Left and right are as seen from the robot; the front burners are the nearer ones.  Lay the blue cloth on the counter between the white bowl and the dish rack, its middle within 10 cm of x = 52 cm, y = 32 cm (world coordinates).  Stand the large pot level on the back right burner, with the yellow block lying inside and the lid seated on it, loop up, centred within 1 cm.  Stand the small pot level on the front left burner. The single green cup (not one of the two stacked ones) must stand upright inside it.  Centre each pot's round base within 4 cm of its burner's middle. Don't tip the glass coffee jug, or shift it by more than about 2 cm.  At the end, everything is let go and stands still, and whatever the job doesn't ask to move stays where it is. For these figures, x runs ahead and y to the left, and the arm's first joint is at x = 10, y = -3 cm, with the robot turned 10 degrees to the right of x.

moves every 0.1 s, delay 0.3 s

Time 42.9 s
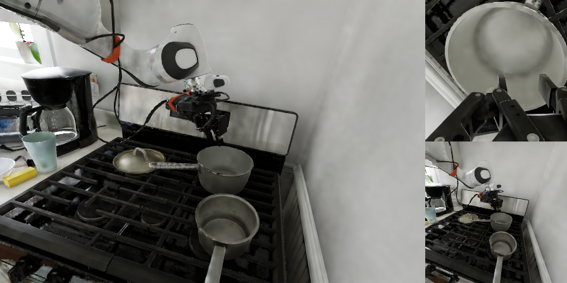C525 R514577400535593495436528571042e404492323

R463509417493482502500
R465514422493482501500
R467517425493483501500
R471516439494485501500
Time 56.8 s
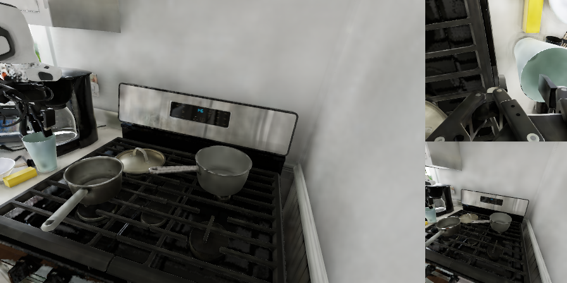C525 R375582401497599510407494537042e352461292

R499503508
R500502505
R501501502
hold
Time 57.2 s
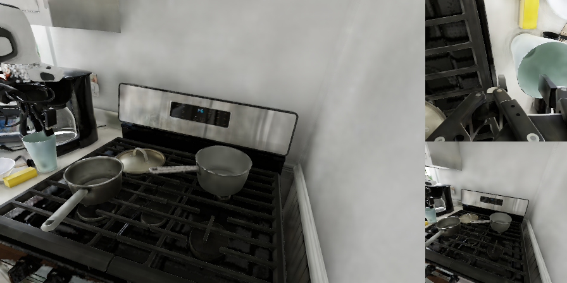C525 R374582403496599511408492538042e353461294

hold
R500499498
R500499498
R500499498
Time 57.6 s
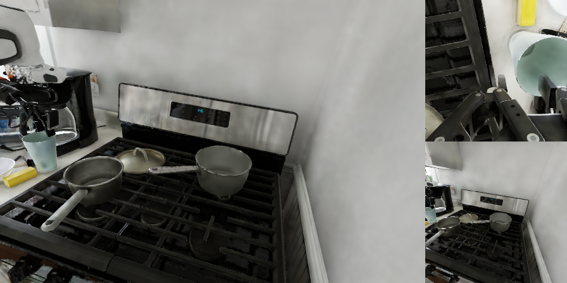C525 R374583405494599511408490539042e354462296

R500499498
R500499498
R500499498
R500499498
R500508499
R499518501
R498526502
R498533504
R498532505
R499528506
R500522505
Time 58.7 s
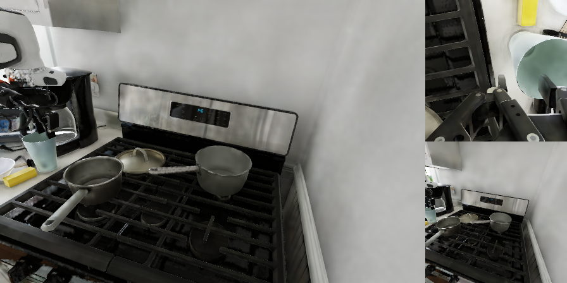C525 R374585405495599512408490538042e355462296

R500518505
R500513504
R500511504
R500509503
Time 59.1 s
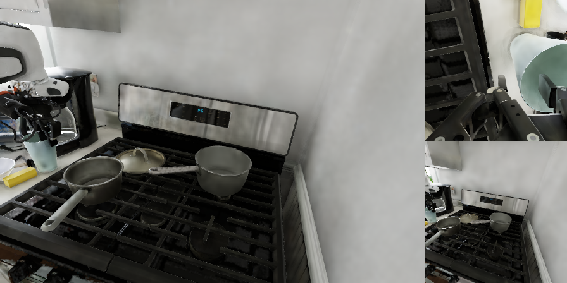C525 R374592406493599512408489538042e358463302

R500508503
R500507503499501499460
R500506503499501499460
R500505503499501499461
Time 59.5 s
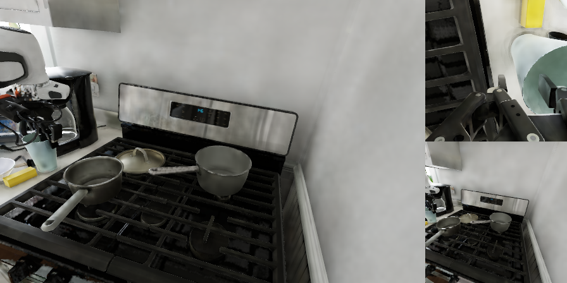C525 R374595406493599512408489538042e359463303

R500505503499501499470
R500505503499501499479
R500504503500501499488
R499503503
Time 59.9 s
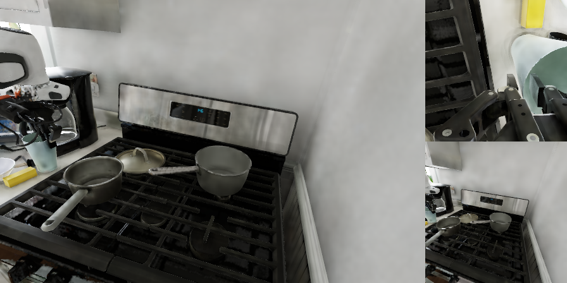C525 R374595406493599512408489537017e359463304

R499503502
R500503500
R500503500
R500503499
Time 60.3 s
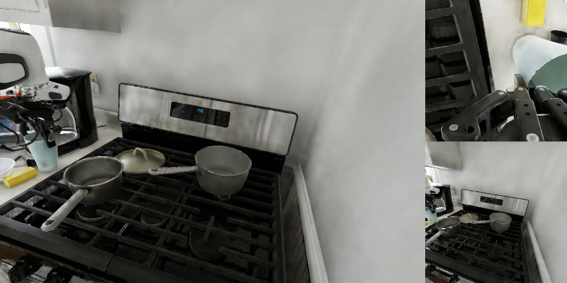C525 R374596407495599512408490538004e359464304

R500503499
R500503499
R501494497
R502485496
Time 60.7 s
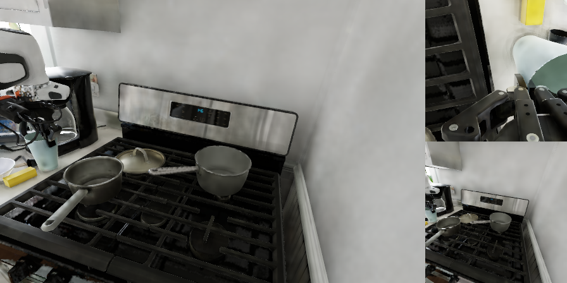C525 R373596407495599512408490538004e359464305

R505470493
R508454490
R512443487
R514437485
R513444485
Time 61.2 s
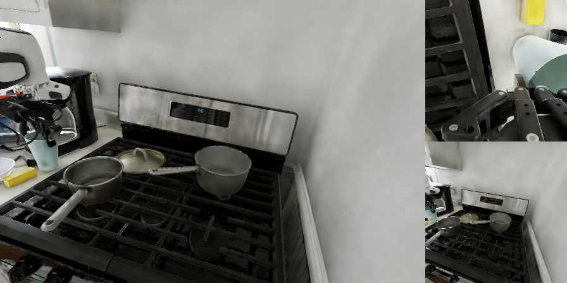C525 R374595407495599512408490539004e359463304

R510454485
R504468488501497502497
R499479491500497502497
R497485493500497502497
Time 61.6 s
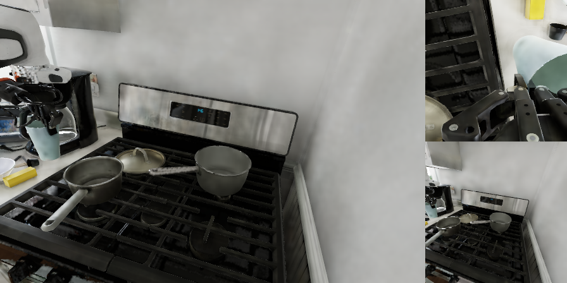C525 R379582405496599511409492540004e355462296

R496487494501497502497
R497487495501497502497
R497487495501497502497
R497487495
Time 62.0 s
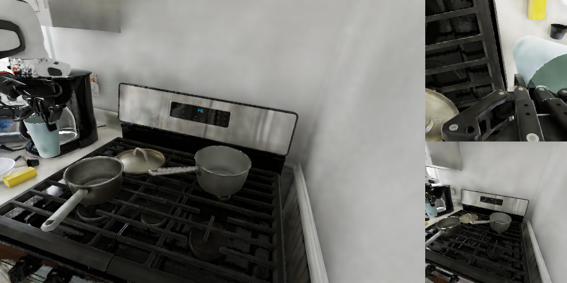C525 R380579404497599511409493540004e354461293

R498490497
R498494498
R498498499
R498502500
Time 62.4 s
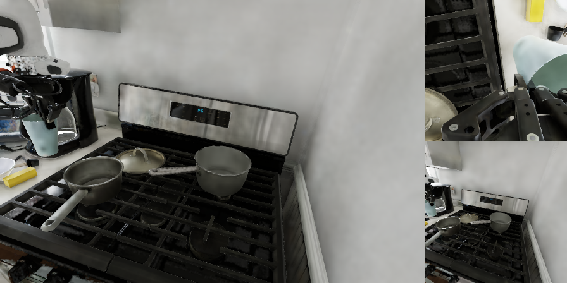C525 R380576403495599511408491538004e353461292

R499503500
R500504500
R500503500
R500503500
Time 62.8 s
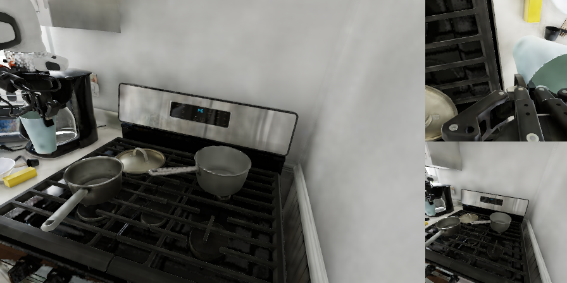C525 R380574403495599512408491537004e352461290

R500502501
R500502502
R500501502
R501501502
